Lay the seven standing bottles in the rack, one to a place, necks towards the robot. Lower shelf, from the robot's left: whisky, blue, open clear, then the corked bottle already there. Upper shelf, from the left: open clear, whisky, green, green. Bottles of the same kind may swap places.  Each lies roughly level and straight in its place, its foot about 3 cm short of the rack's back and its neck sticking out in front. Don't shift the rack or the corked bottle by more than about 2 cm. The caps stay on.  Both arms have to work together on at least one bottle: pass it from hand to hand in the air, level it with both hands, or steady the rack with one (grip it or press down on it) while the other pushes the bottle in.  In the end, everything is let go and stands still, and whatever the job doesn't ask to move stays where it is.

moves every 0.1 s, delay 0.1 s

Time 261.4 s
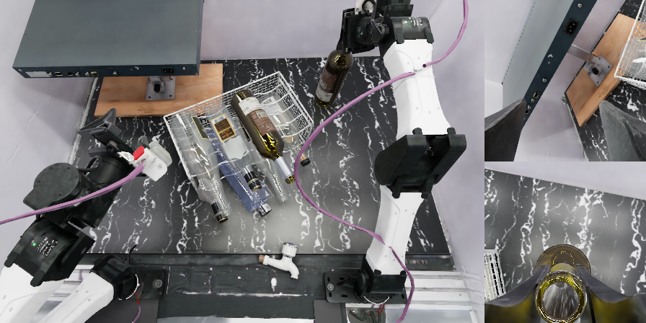C565 R570640402480560577597501524029 L447618322531510595548584476077

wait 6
R499492503503500500490
R498484505506500500490
R498478506508499500490
R499472507509499501490
R499467502509499501490
R500461498509499500490
R501450490510498500490
R502439482510497499490
R501421476516492495490
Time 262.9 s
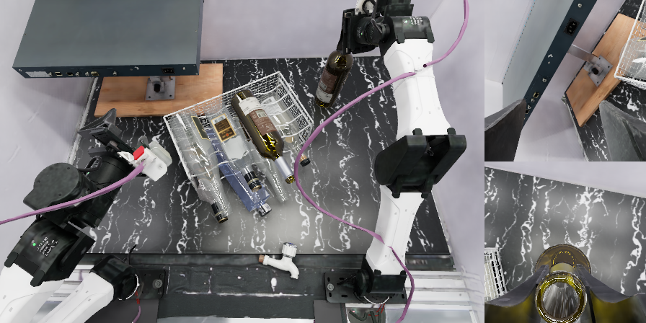C565 R570640401480562576597501524029 L447618322531510595548584476077

R500422477516492495490
R500423483518493496490
R501427490519495498490
R500416487524490496490
R500421489523491496490
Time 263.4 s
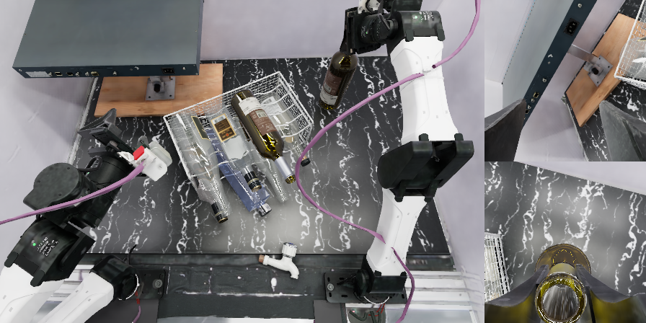C565 R569635396478563574595498530029 L447618322531510595548584476077

R501423490523492497490
R501425494523495498490
R500424491526491495490
R498421488530486491490
R498422491530487492490
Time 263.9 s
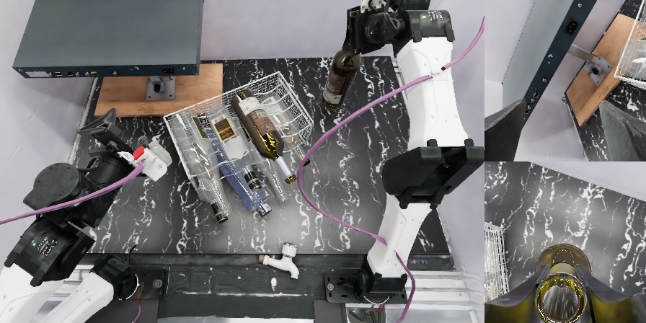C565 R569631392475562574593494536029 L447618322531510595548584476077

R499419497530490494490
R500419504529493497490
R501426507527495498490
R499428498529491495490
R497425490532486491490
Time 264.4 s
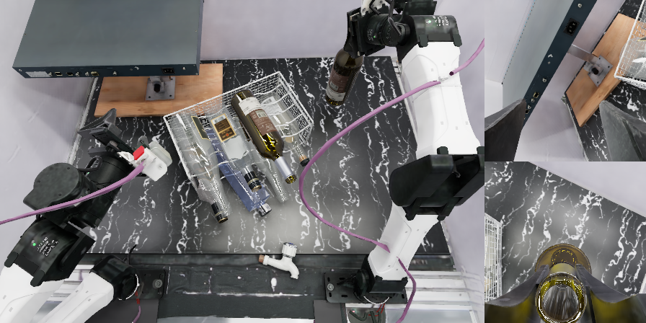C565 R568627389471558576589487543029 L447618322531510595548584476077

R497427491531487492490
R497428496529490494490
R494431498531488492490
R493439494533485489490
R491445485534482486490
